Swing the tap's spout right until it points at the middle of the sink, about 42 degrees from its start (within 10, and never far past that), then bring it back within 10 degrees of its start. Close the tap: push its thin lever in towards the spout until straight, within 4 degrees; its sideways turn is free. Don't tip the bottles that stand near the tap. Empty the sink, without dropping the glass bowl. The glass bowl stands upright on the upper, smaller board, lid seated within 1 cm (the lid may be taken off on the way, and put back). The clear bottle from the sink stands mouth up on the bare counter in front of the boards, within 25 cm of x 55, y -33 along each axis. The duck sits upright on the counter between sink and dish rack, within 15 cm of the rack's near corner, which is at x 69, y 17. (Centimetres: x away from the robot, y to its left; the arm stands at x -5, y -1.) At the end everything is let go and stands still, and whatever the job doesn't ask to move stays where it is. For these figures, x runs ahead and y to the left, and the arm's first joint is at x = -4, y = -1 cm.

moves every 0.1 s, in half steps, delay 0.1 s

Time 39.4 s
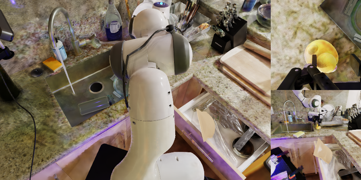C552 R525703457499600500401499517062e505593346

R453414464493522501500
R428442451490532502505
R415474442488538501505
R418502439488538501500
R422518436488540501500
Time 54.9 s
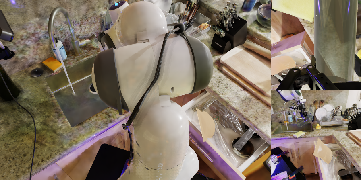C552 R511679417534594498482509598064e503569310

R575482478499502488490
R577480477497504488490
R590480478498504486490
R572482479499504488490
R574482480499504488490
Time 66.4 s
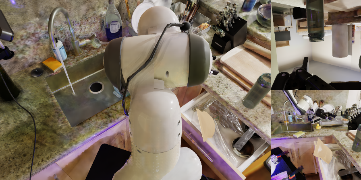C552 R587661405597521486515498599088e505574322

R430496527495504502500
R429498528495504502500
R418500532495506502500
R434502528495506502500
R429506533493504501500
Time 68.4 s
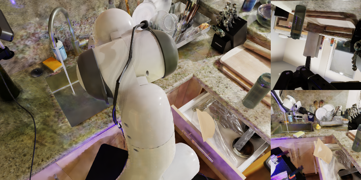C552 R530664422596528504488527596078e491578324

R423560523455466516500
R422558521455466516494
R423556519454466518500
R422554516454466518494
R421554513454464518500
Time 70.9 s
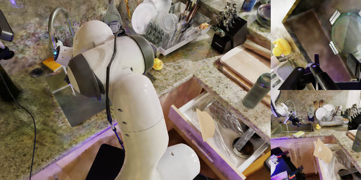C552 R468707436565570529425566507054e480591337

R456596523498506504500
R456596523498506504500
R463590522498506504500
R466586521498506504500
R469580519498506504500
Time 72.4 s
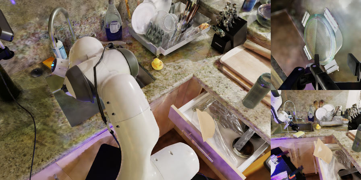C552 R456730441564571528424565506054e472610347

R496532503
R498530504
R499526502
R499518502
R502508501
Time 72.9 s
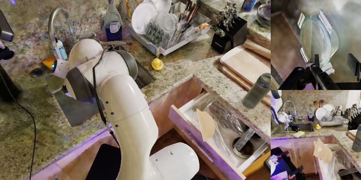C552 R456734441564572527424565507054e471613348

hold
R503494499
R503492499
R502494496
R502496496
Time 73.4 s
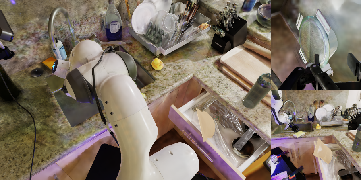C552 R456735441564572526424564508054e471614348

R502496496
R502496496
R504496497
R504496497
R502496496
R502496496
R502496496
R502496496
R502498496
R502498496
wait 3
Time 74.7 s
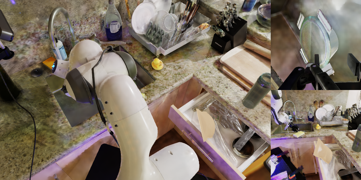C552 R456734441564572526424565508054e471614348

hold
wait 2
R512518508
R526534515
R541552521
R550568530
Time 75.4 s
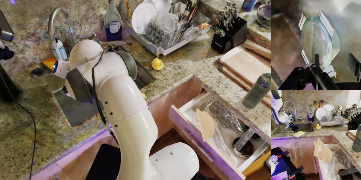C552 R458735441565571526425566508054e471614348

R545570532
R536566532
R525554532
R516546532504494502500
R505534531504494500500
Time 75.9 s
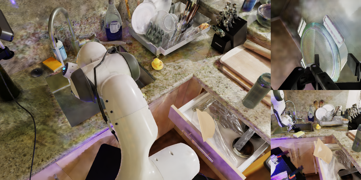C552 R467743442565572523425565509054e473617351

R499526530504494500500
R495522529504494500500
R494518531504494500500
R495518529504494500460
R495520529504494500460
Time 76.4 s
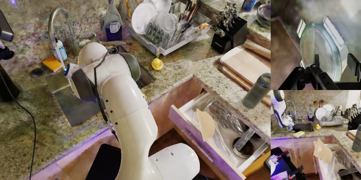C552 R467745443565572524425565508052e473618351

R495520524504496502460
R499516517504498502460
R498512508501500503469
R501520498498502504476
R500520496498502504476
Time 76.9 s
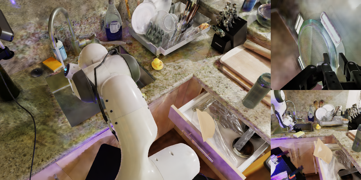C552 R467744446565571527425566507023e473620352

R498520495498502504476
R498520495
R498520495
R498520495
R498520495
R498506495
R498494495
R498480495
R498466495
R499446493
R497428492
R499412488
R500404482497502501478
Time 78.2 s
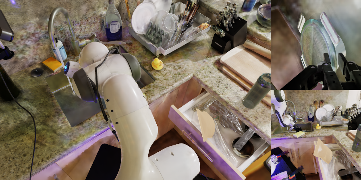C552 R467741448564571528424565508021e474618352

R503400475496502500480
R504400469494502499482
R505400465494502499484
R508400464494504499486
R508418464494504499487
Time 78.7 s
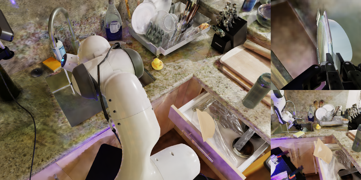C552 R466729450563571530424564509012e475612350

R510438465492504498488
R512452466492504498489
R514462467493504497489
R513464468495504497490
R512462470495504497490
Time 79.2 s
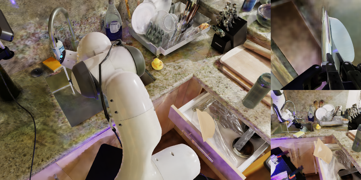C552 R466725449563572529424564508011e476608348

R507462475
R503464484
R502474492
R501488498
hold
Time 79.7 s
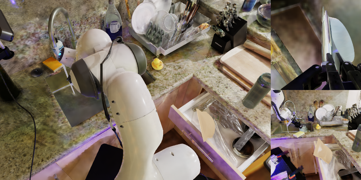C552 R467719446564572526424565508011e477604346

R500510504
R499510506
R497508507
R496508509
R496508509
R503480504
R509454500
R520410494501502498490
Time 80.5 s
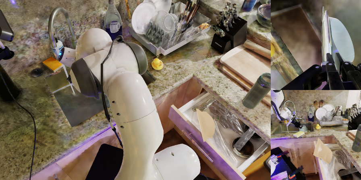C552 R468719445564572526424565508011e478602345

R532370484500502496490
R540340472500502496490
R543328461500502496490
R548330454498504495490
R554336450498504495490
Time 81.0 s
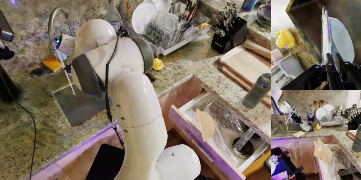C552 R472698446567570526426567510011e482593339

R572352450497504492490
R588366453498504490490
R597396458498506490490
R601422464500506491490
R600442470500506491490
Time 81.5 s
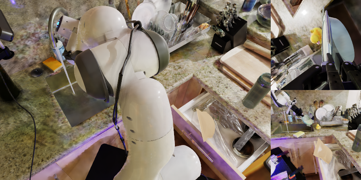C552 R485673440571567522430570513011e489581328

R575462478500502491490
R575468482501502489490
R580468485502500487490
R595466487502502486490
R578468490503500488490
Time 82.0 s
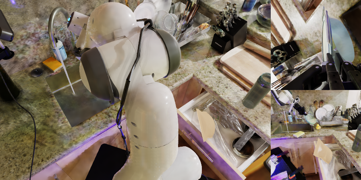C552 R499669437574565517433573515011e493577324

R582466490503500488490
R586464492503500488490
R595464492504500486490
R575468496503498488490
R578470495503498488490
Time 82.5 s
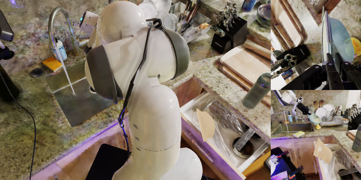C552 R515666435578561514438576518011e497575322

R580470496503498488490
R590468496504498486490
R574470497504496491490
R578472499504496491490
R581472501504496491490
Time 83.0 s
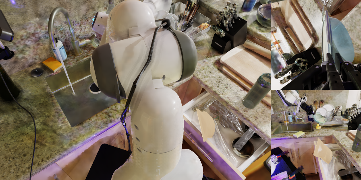C552 R529663434582556510443579520011e500574321

R590472501503498488490
R572476503502496490490
R574478506502496490490
R578480508503496488490
R591480510503498488490
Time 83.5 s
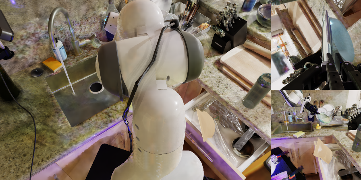C552 R543662433585553507447582522011e503574321

R573484510502496490490
R575488515502496490490
R579492520503496488490
R588494524502498487490
R571496523502498490490
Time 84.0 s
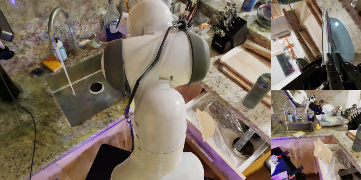C552 R558660432587549505452584524011e505574322

R575500529503498488490
R580500538503498488490
R590500543504500486490
R573500541503498488490
R576502545503498488490
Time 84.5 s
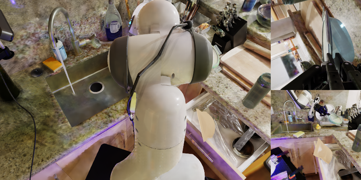C552 R572662433589545502456586525011e508576325

R579504548504498486490
R589506551504500486490
R573504548504498486490
R576508549504500486490
R579510553504498486490
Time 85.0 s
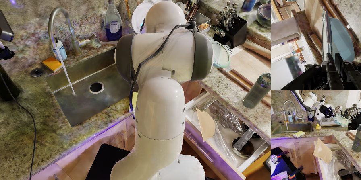C552 R586664435591541499460588526011e511580332

R588512557504500486490
R573508552506498487490
R576512554504498486490
R579514557504498486490
R588516562505498485490
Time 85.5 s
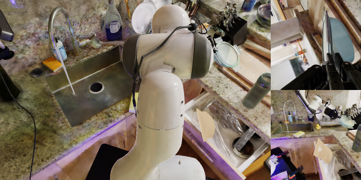C552 R598668439593538496465590527011e514586339

R571510556504498486490
R577512556504498486490
R579514557504498486490
R590514562502498486490
R574510555502496486490
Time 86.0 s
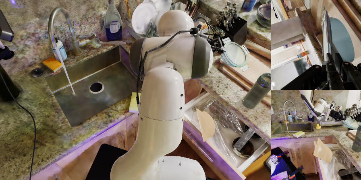C552 R611672444594534493469591529011e518595346

R577512556502496486490
R580512560501496485490
R590514562501498485490
R573508557500496487490
R575520557500496487490
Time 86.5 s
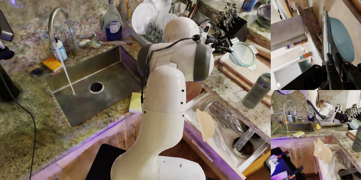C552 R625676448595530491474592531011e524605353

R575530557500496487490
R565528555499496488490
R550540548498496490490
R531546541500496491490
R516546536501496494490
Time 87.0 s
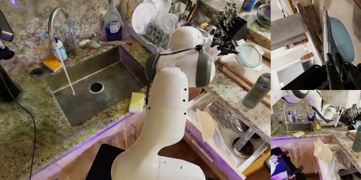C552 R636683452596526489478593531011e530618358

R509534533501496494490
R505526527503496495490
R505520522503496495490
R506516520503496495490
R505514518504498495490
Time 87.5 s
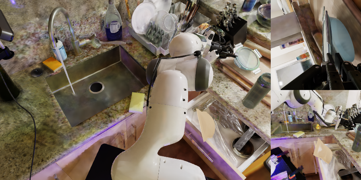C552 R637691454596525489479593529011e531626360

R505514518504498495490
R505514518504498495490
R506514516504498495490
R504512515504498495490
R504512515504498495490
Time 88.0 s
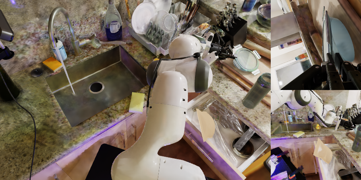C552 R637693454596525490479593529011e532628360

R502512514
R503510512
R501510512
R501510512
R501510512
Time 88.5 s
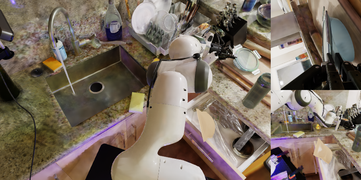C552 R637693455596524490480593529011e532629360

R499508511
R498506508
R497502505
R496502503
R496500503
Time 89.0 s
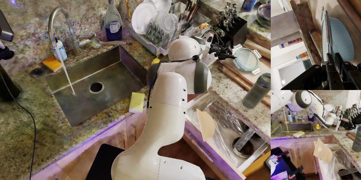C552 R638694456597523490481593531011e532632361

hold
hold
hold
hold
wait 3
R501500498499498502525
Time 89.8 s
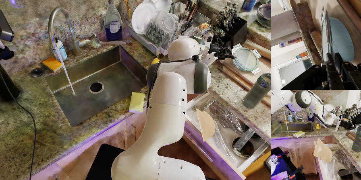C552 R637694456597523491481593531011e532632361

R501500498499498502525
R501500498499498502524
R501498494498500499515
R502498492498502499505
R502498492
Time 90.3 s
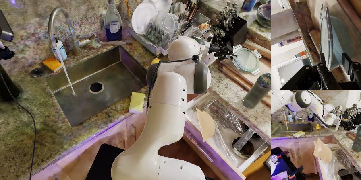C552 R637695457597523492480593530036e532632361

R501498494
R501496494
R500496496
R500496496
R500496496
R500498496
R479494497
R460490501
